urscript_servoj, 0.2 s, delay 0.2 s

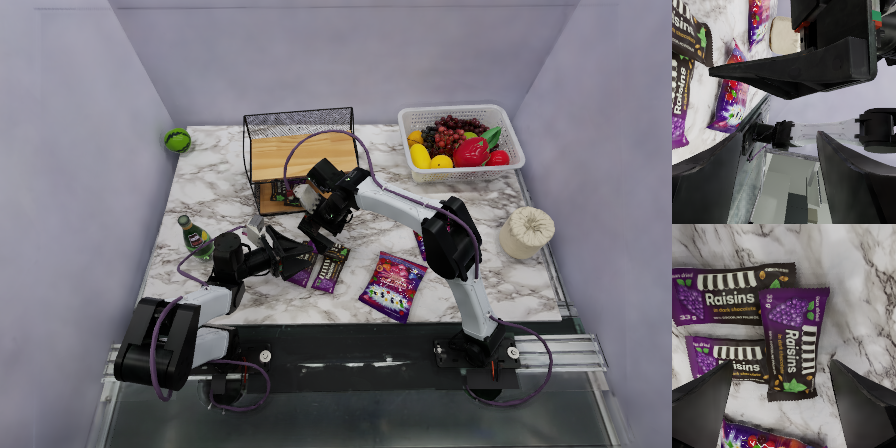R joints 47 125 105 -50 -18 -18, 297 65 67, -1 45 -89, 91 -36 -19, 79. L joints -12 68 8 45 49 -82, 218 111 129, 48 -86 -18, 15 -13 98, 61. Camera -180 47 954, 51 -1 -86, -2 -100 0
servoj([0.8236, 2.1790, 1.8281, -0.8694, -0.3104, -0.3069]) # right
rq_move(21) # right
servoj([-0.2046, 1.1909, 0.1473, 0.7837, 0.8594, -1.4294]) # left
rq_move(73) # left

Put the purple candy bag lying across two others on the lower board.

servoj([0.8236, 2.1790, 1.8281, -0.8694, -0.3142, -0.3069]) # right
rq_move(19) # right
servoj([-0.2040, 1.2072, 0.1869, 0.7769, 0.8917, -1.4296]) # left
rq_move(71) # left
